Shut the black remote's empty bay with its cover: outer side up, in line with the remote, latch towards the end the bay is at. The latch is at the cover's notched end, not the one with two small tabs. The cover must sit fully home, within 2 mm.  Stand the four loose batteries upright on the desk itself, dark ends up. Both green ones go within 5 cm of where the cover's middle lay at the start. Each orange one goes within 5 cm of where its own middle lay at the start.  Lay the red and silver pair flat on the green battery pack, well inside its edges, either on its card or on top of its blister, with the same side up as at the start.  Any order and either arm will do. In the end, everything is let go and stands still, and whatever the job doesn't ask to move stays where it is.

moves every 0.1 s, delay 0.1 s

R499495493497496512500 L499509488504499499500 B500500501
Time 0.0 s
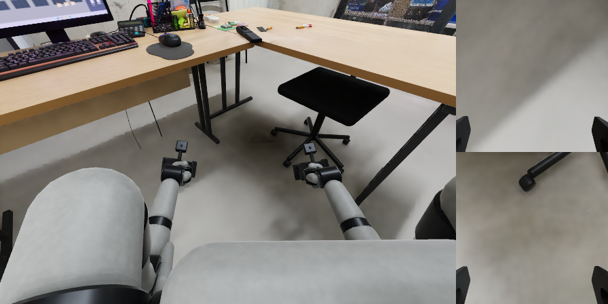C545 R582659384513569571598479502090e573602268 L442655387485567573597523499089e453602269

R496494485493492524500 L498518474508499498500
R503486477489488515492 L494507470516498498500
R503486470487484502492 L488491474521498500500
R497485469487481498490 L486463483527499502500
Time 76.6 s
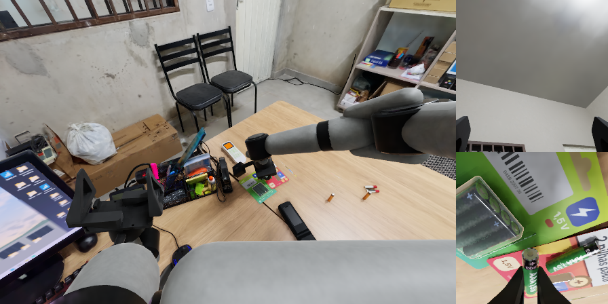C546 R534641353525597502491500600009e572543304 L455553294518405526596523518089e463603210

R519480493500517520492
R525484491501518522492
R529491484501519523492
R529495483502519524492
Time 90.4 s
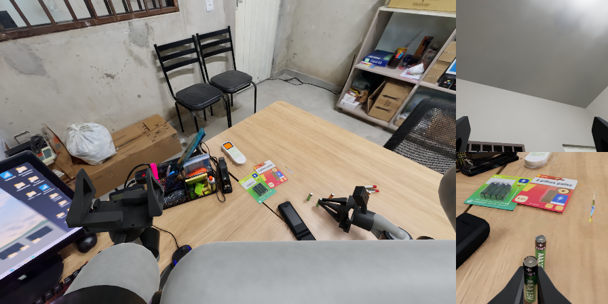C546 R570641327423523560562502578009e617559256 L455553294518405526596523518089e463603210

R502505505
R500505502
R498503502
R499504499
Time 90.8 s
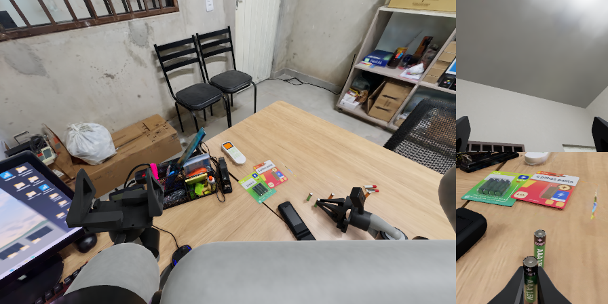C546 R572642329424523561562500578009e616561256 L455553294518405526596523518089e463603210

R500505498
R500505499
R500506498
R500506497
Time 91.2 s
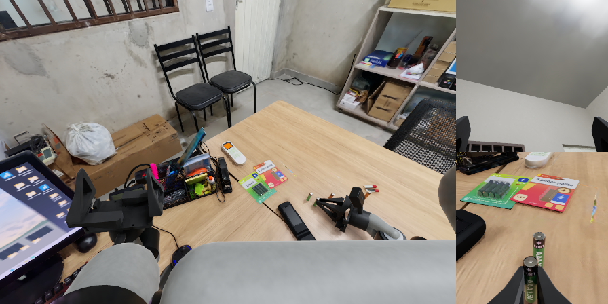C546 R572642329423521561562499578009e616562256 L455553294518405526596523518089e463603210

R500506496
R500506496
R500506496
R500506496
R500506496
R501506496
R501505496
R500502498499500500492
R501498500
R501498501499500500518
R500499501500500500518
R500499500500500500516
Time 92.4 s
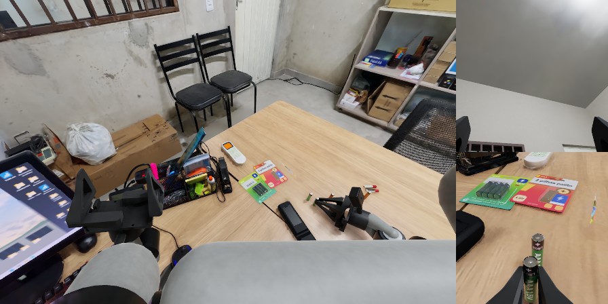C546 R571642330424521561562499578017e616563256 L455553294518405526596523518089e463603210

hold
hold
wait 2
R500492499
R501486496
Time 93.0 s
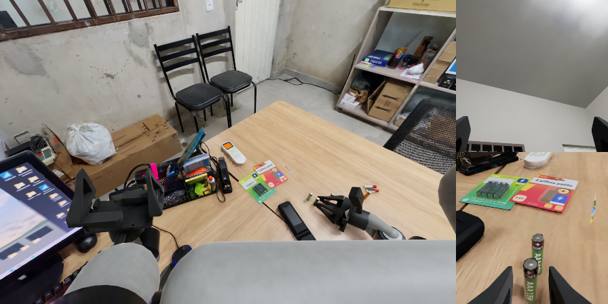C546 R571641329423521561562499578026e616562256 L455553294518405526596523518089e463603210

R502478492
R504470494
R511470500496497493506
R519475505491493486506
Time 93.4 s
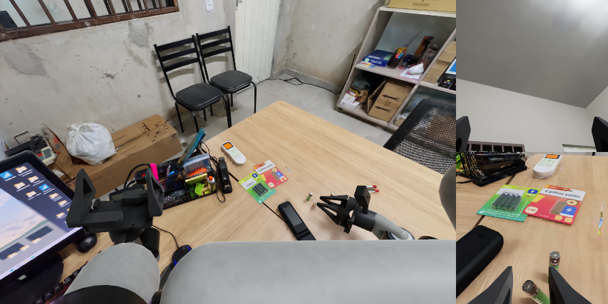C546 R571633325422524558560501580028e619550255 L455553294518405526596523518089e463603210

R534480513488489479510
R542482515487487476507
R549488517487487475510
R550490519489486475507
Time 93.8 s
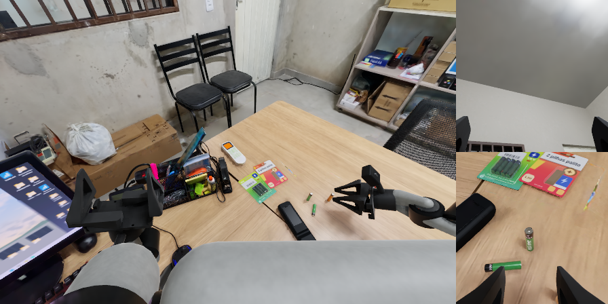C546 R585628329427558537546502589040e620534256 L455553294518405526596523518089e463603210

R553495520490486473510
R552500518490486473506
R549502520492486474505
R548505520494486474500
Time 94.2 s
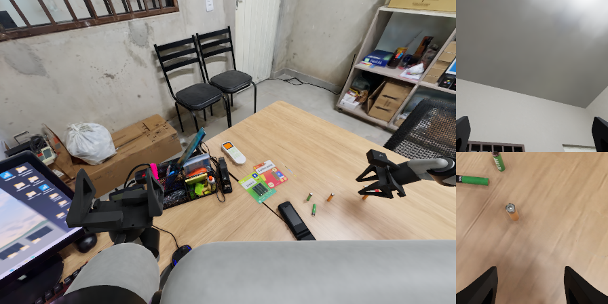C546 R608628335450586514527500596049e620531259 L455553294518405526596523518089e463603210

R546509518495486473500
R544511518495487473500
R536516516497487473500
R530521514498487473500
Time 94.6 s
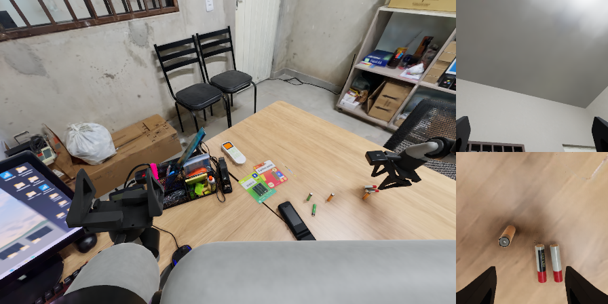C546 R625633340482598502510500599050e618535264 L455553294518405526596523518089e463603210

R513520509499492485500
R502516505500498496500
R500509501
R502504501
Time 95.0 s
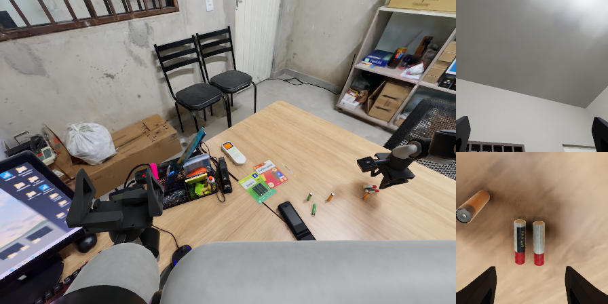C546 R630639344500600500501500600050e617540268 L455553294518405526596523518089e463603210

R502501501
hold
hold
R500508502501502500500
R499514501501503500500
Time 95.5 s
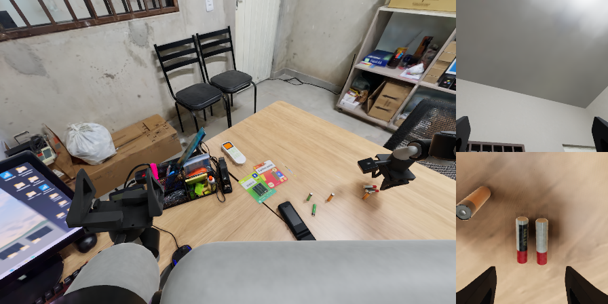C546 R631640344500600500502500600050e617541269 L455553294518405526596523518089e463603210

R497516500500503500500
R498512501
R500508502
R501507502
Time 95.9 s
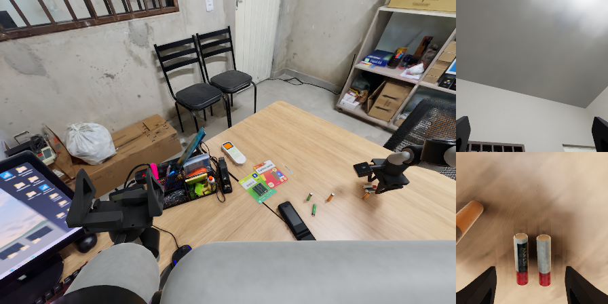C546 R630646343500600499504501600050e616544270 L455553294518405526596523518089e463603210

R500505502
R500504502
R500503502
R501502502
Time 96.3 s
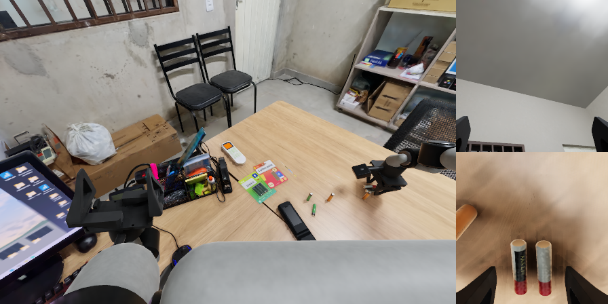C546 R630648344500600499505501600050e615546271 L455553294518405526596523518089e463603210

R500501501
R499502502
R500503502
R500502502
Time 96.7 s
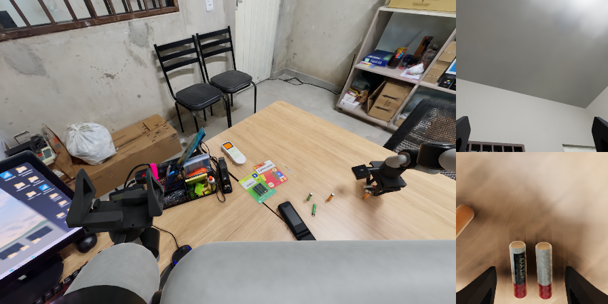C546 R630649343501600499505501600050e615546271 L455553294518405526596523518089e463603210

hold
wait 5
R499498500
R499497500
R499497500500500500468
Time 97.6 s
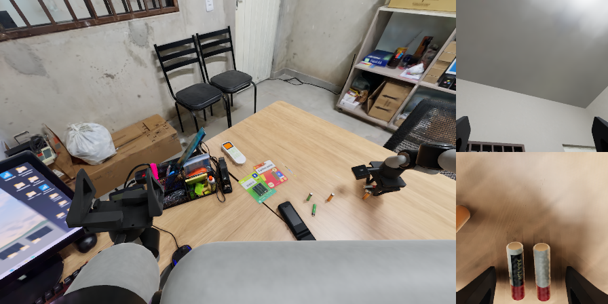C546 R630649344501600500505500600051e615547271 L455553294518405526596523518089e463603210

R500497500501500500468
R499497500500500500480
R499498500500500500492
R500498499500500500492
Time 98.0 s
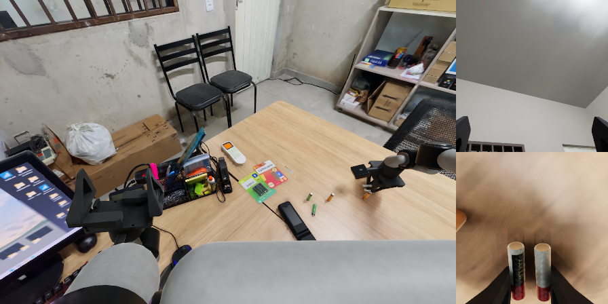C546 R630649345500600501504499600027e615547271 L455553294518405526596523518089e463603210

R500498500500500500492
R501498500
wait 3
R501496499
R500492499
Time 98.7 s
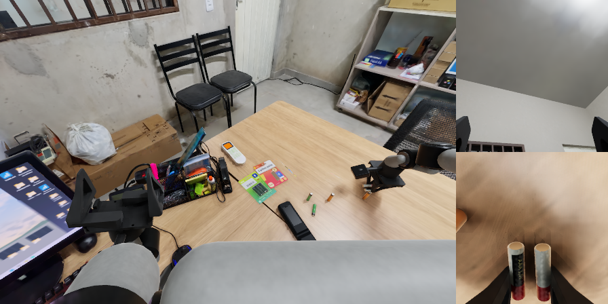C546 R630648344500600501504499600027e615546271 L455553294518405526596523518089e463603210

R500484500
R500477504
R497469507
R493466507
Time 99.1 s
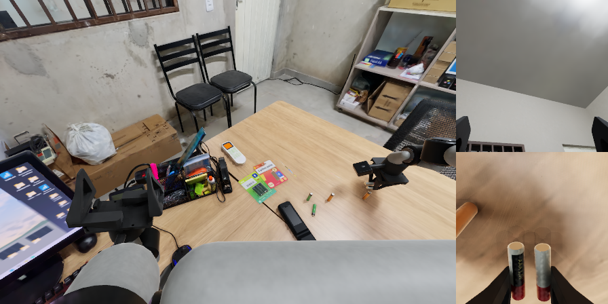C546 R629643345500600501504499600027e616543270 L455553294518405526596523518089e463603210

R480471503499496500490
R472477501499492500490
R479488500499493500490
R478493500500495500490
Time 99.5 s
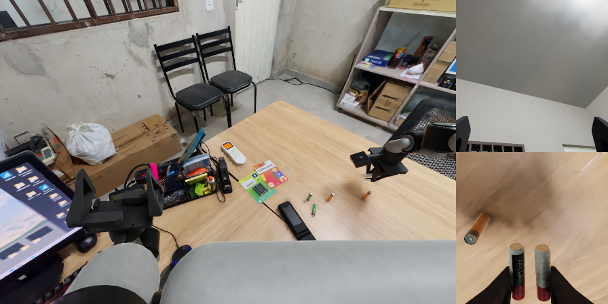C546 R620633346499600501496499600027e617536268 L455553294518405526596523518089e463603210

R472495498500494499490
R461494499500492500490
R474494503501495500490
R476495503501496499490
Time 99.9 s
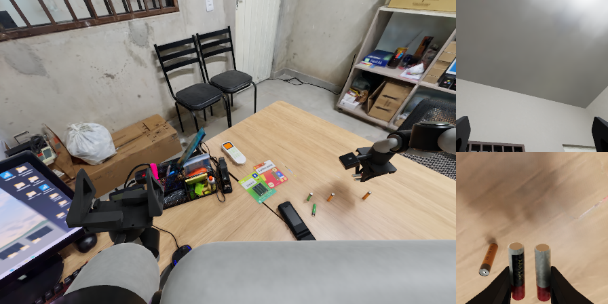C546 R609631345499600501489499599027e617534268 L455553294518405526596523518089e463603210

R470498501500494499490
R459498501500492500490
R471497502500495500490
R473497501500495500490
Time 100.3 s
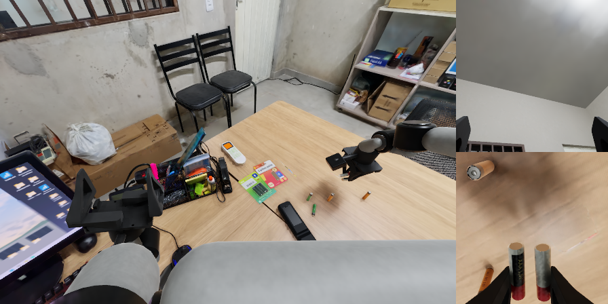C546 R597631345499600501482499598027e616534269 L455553294518405526596523518089e463603210

R469498501500495499490
R461498500499493499490
R469498501500494500490
R472498502500495500490
